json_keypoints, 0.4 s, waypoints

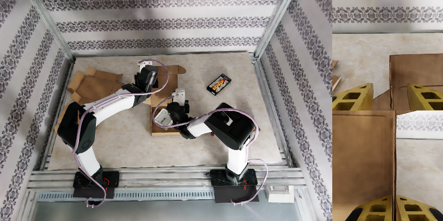R 377 -71 102, 96 -1 -26, 0 -100 3, 1. L 448 72 193, 88 1 -48, 1 -100 0, 33. Camera -169 -28 936, 49 2 -87, -1 -100 -2
{"right": {"points": [261.5, -70.1, 133.6, 377.3, -60.8, 101.6, 377.2, -82.0, 102.3]}, "left": {"points": [342.6, 70.8, 250.3, 448.5, 45.8, 193.2, 447.8, 98.3, 193.1]}}

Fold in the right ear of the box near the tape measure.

{"right": {"points": [261.5, -70.1, 133.6, 377.3, -61.4, 101.7, 377.2, -81.4, 102.3]}, "left": {"points": [343.9, 71.1, 249.6, 450.3, 48.2, 192.4, 448.6, 101.1, 192.6]}}
